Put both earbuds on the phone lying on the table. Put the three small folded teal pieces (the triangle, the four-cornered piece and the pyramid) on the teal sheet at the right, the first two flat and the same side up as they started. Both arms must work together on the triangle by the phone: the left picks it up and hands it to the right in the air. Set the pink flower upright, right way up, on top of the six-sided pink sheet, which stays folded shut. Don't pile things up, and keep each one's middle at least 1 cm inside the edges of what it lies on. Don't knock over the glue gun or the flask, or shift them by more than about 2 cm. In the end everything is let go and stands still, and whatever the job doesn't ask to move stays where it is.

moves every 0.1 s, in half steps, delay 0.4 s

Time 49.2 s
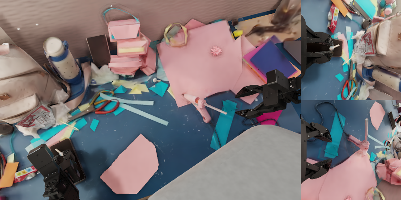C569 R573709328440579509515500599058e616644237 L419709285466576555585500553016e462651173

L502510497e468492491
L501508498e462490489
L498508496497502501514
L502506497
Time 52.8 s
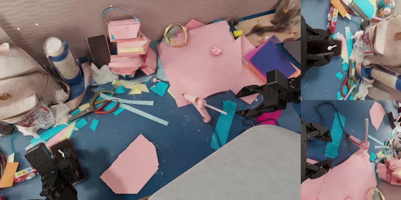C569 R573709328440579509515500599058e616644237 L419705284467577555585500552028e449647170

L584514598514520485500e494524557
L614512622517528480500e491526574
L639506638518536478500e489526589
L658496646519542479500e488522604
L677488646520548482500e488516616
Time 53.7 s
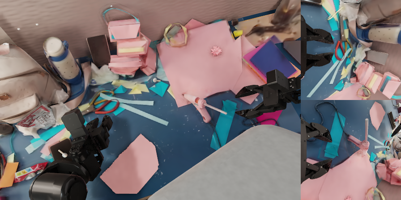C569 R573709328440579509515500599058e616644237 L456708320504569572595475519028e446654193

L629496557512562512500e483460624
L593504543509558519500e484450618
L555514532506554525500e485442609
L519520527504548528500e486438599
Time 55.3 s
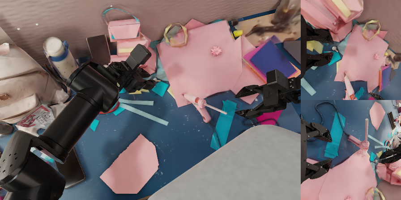C569 R573709328440579509515500599058e616644237 L497710356551577538559500419028e438627258

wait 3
L509508505
L517514510
L523518511
L516516509
L507518504
L500522500
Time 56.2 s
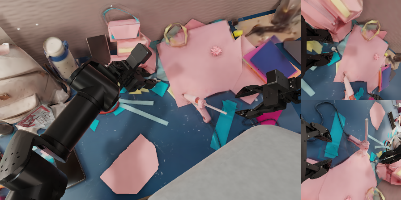C569 R573709328440579509515500599058e616644237 L498710357552577538559500420028e439627259

L499524497
L500522496
L502514497
L502510497
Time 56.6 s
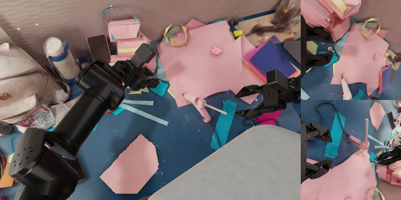C569 R573709328440579509515500599058e616644237 L500713359552577538559500419028e444627261

L502508497500500500495
L500506496500500500495
L501502498500500500490
L500502500502500501492
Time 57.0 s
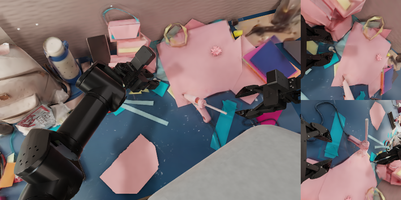C569 R573709328440579509515500599058e616644237 L500716359552577538559500420028e446628261

L498502499502500501489
L499502497500500500493e492492505
L498502499500500500495e494490506
L493502500501502503495
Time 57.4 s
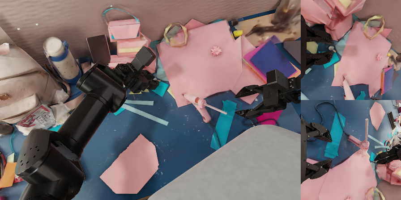C569 R573709328440579509515500599058e616644237 L501717359552577538559500419020e446628261

L496496500
L499490497498498499506
L503478499
L505468503
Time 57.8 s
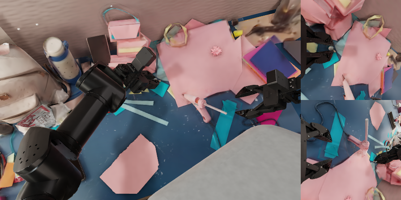C569 R573709328440579509515500599058e616644237 L501717359552577538559500419016e446627261

L504464505
L502464504
L503476502
L503488502
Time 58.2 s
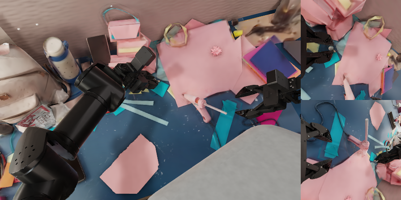C569 R573709328440579509515500599058e616644237 L500715358551577538560500420016e444627261

L503498499
hold
L504498500
L504498500
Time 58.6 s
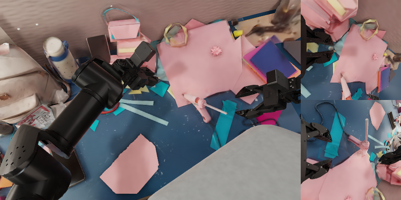C569 R573709328440579509515500599058e616644237 L500710359551577538560500420016e441625261

hold
hold
hold
hold
L500500500503500499500e495502497
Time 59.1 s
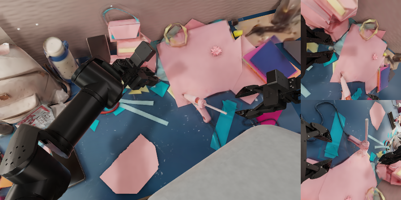C569 R573709328440579509515500599058e616644237 L500710359551577538560500420016e441625261

L496500500507498500500e484506488
L492500498514496499500e470512476
L491498492521492496500e455516462
L489494480522490494500e443518450
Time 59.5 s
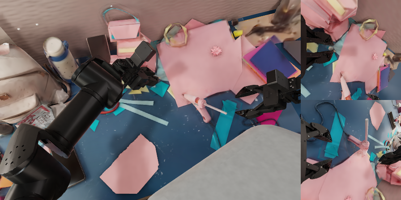C569 R573709328440579509515500599058e616644237 L500709359552577538560500420016e440625260

L485490466523488493500e438518440
L485480454523484488500e433514433
L483476439520478486500e431510424
L478472427518476485500e433504421
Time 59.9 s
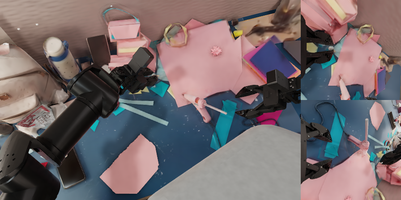C569 R573709328440579509515500599058e616644237 L499708359550570550564509423016e434627255

L475466416515474483500e437498419
L469468407507472483500e441492419
L468468409503470483500e450486424
L468470416500472484500e458484433
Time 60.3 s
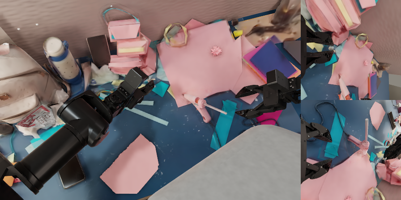C569 R573709328440579509515500599058e616644237 L494702351547556569575515436016e421629242

L472478425498476487500e465484445
L476484442496482491500e476486458
L487492462497490494500e485490475
L493496484e493496489
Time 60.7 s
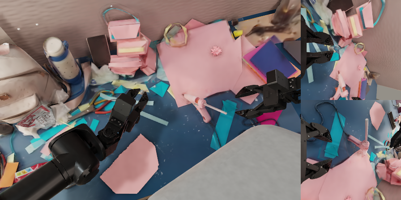C569 R573709328440579509515500599058e616644237 L487695335536547581589510455016e410628227

L499500495
hold
hold
hold
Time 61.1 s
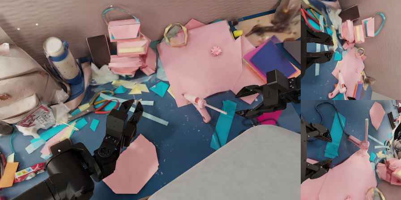C569 R573709328440579509515500599058e616644237 L483692326529546584594504465016e405625220

L493500496499496497500e499500495
L472502484497484494500e493496484
L444508465493470489500e487490471
L416518441488458486500e481484457
L390530419482446487500e479480448
L372540394475436488500e478476443
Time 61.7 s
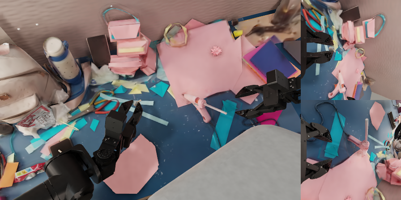C569 R573709328440579509515500599058e616644237 L481692325527546585595502469016e405625218

L364546369469432489500e479470441
L363548350467432492500e480466444
L374546340465436496500e483466450
L397540344466444499500e488470458
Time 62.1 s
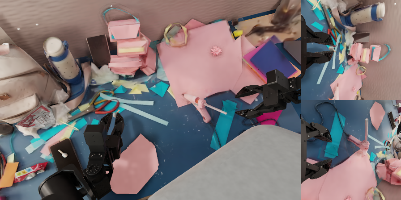C569 R573709328440579509515500599058e616644237 L461695313501552585600491504016e401621210

L424526372472456500500e490476469
L460514418481474501500e494484483
L486504469493490500500e498494492
L500500493
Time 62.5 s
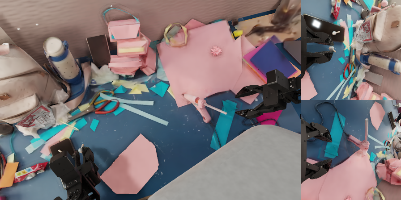C569 R573709328440579509515500599058e616644237 L433704283467571562585494553016e397615200

hold
hold
hold
hold
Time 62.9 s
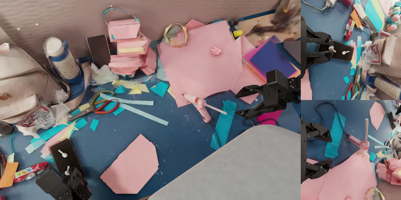C569 R573709328440579509515500599058e616644237 L425707269457577548575500566016e396613196

L499512502
L500524500
L502530501
L503530499
L503528499
L502520497
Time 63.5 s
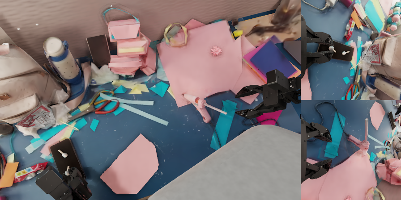C569 R573709328440579509515500599058e616644237 L425708269457576548575500567016e397613196

L503512499
L503506499500502500514
L503504499
hold
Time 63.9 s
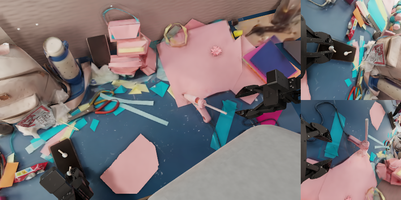C569 R573709328440579509515500599058e616644237 L425713269457576548575500567016e398616197

L501502498498500499494
L501502498498500499491
L501500503500500500493
hold
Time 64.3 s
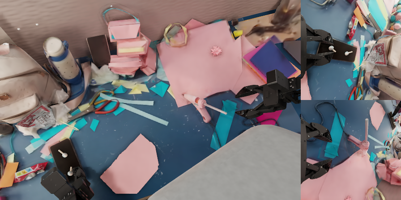C569 R573709328440579509515500599058e616644237 L425714269457576548575500566027e398617197

hold
hold
hold
L500500500500500500508
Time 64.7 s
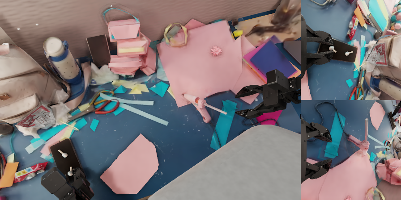C569 R573709328440579509515500599058e616644237 L425714269457577548575501566020e398617197

L500500500500500500508
L500500500500500500506
hold
hold
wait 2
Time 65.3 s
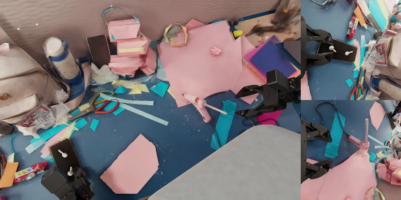C569 R573709328440579509515500599058e616644237 L425714269457577548575500566026e398617197

L500496500
L500494500
L498484499
L498474499
L499470502500500500522
L499468502501500498522
L499468502503500499516
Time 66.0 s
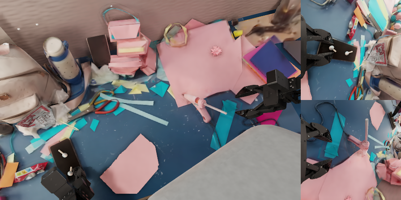C569 R573709328440579509515500599058e616644237 L426714269457577548575500566027e398616197

L499470502502500501506
L500470500
L499478502
L499490502
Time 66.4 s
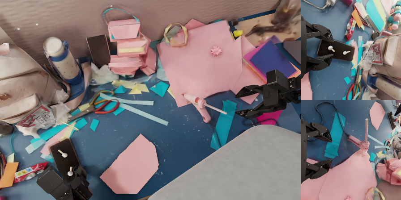C569 R573709328440579509515500599058e616644237 L426708269458577548575500566045e397613196

hold
hold
hold
R495500513501504503500e496502507
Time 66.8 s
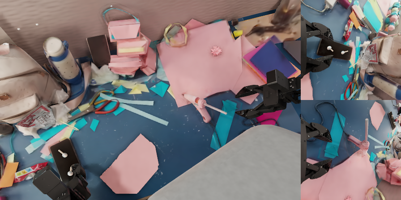C569 R573709328440579509515500599058e616644238 L426703269457576548575500566049e396611195

R481500549501514505500e489506526
R463498594501526510500e479510555
R451492631503536511500e469510580
R452490653502542508500e464506597
R455486659499544506500e458496610
R466484656496544500500e457484616
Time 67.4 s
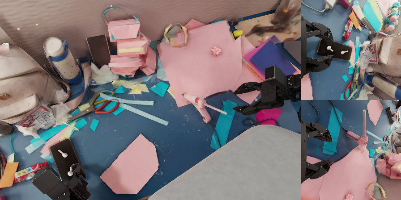C569 R571710335439578514523500597058e614644242 L425703269457576548575500566049e396610195

R479480643495540492500e458474615
R490476619494536490500e461466602
R503474594495530488500e467464583
R509476568495522488500e477468563
